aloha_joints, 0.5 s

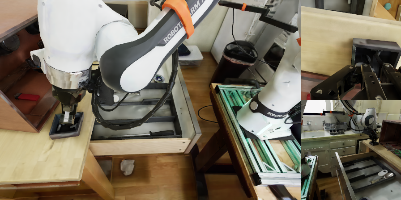R joints -15 32 28 -102 -24 147 13, 720 134 30, 30 6 -95, -20 98 0, 15. Camera 494 381 414, -3 -67 -74, -100 -2 6
[-0.262, 0.556, 0.488, -1.779, -0.421, 2.558, 0.232, 0.17]

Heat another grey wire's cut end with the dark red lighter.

[-0.293, 0.458, 0.505, -1.800, -0.373, 2.550, 0.233, 0.55]
